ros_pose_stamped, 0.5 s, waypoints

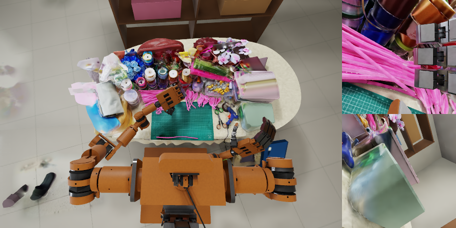R 328 -437 143, 93 -1 -36, 1 100 1, 114, tips -129 -30 147, -226 -162 111, -203 -194 109, -177 -221 95. L 558 22 64, 42 17 -89, 90 -23 38, 39, tips -135 61 128, -133 106 127, -110 133 126, -85 157 115. Camera -3 45 1271, 34 0 -94, 0 -100 0
right_pose: {position: {x: 0.3279, y: -0.4367, z: 0.1428}, orientation: {x: 0.005, y: 0.826, z: 0.000, w: 0.564}}
right_gripper: {position: 0.1140}
right_thumb: {thumb_x: -0.1290, thumb_y: -0.0300, thumb_z: 0.1473}
right_index: {index_x: -0.2261, index_y: -0.1622, index_z: 0.1114}
right_middle: {middle_x: -0.2030, middle_y: -0.1944, middle_z: 0.1087}
right_ring: {ring_x: -0.1766, ring_y: -0.2213, ring_z: 0.0947}
left_pose: {position: {x: 0.5577, y: 0.0215, z: 0.0641}, orientation: {x: 0.753, y: 0.616, z: 0.221, w: 0.070}}
left_gripper: {position: 0.0391}
left_thumb: {thumb_x: -0.1348, thumb_y: 0.0607, thumb_z: 0.1276}
left_index: {index_x: -0.1330, index_y: 0.1056, index_z: 0.1265}
left_middle: {middle_x: -0.1100, middle_y: 0.1333, middle_z: 0.1265}
left_ring: {ring_x: -0.0851, ring_y: 0.1568, ring_z: 0.1147}

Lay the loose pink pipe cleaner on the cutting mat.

right_pose: {position: {x: 0.3279, y: -0.4368, z: 0.1427}, orientation: {x: 0.006, y: 0.826, z: 0.000, w: 0.564}}
right_index: {index_x: -0.2254, index_y: -0.1618, index_z: 0.1119}
right_middle: {middle_x: -0.2028, middle_y: -0.1943, middle_z: 0.1089}
right_ring: {ring_x: -0.1764, ring_y: -0.2212, ring_z: 0.0949}
left_pose: {position: {x: 0.5677, y: 0.0236, z: 0.0601}, orientation: {x: 0.762, y: 0.605, z: 0.218, w: 0.082}}
left_gripper: {position: 0.0226}
left_thumb: {thumb_x: -0.1351, thumb_y: 0.0646, thumb_z: 0.1240}
left_index: {index_x: -0.1189, index_y: 0.0916, index_z: 0.1207}
left_middle: {middle_x: -0.0961, middle_y: 0.1185, middle_z: 0.1209}
left_ring: {ring_x: -0.0721, ring_y: 0.1421, ring_z: 0.1092}
